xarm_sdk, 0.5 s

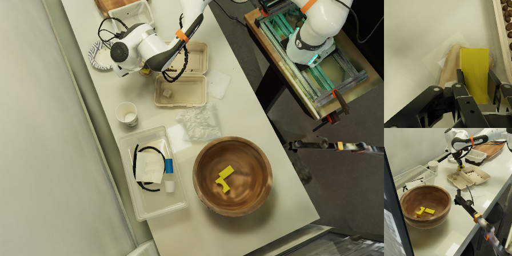R 652 -273 47, -25 -22 -94, -72 69 3, 29. Camera 768 360 1296, -12 -22 -97, -87 48 0
arm.set_servo_cartesian([651.6, -273.4, 46.5, 178.4, -19.2, -133.2])
arm.set_gripper_position(281)

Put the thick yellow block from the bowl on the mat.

arm.set_servo_cartesian([655.1, -273.6, 39.7, 180.0, -19.4, -134.6])
arm.set_gripper_position(2)
